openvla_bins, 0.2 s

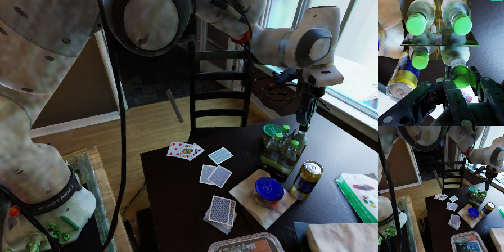R 390 -1 656, 17 84 51, 70 -47 54, 25. Camera 624, -3 -78 -63

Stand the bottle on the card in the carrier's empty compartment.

128 138 136 128 128 128 0
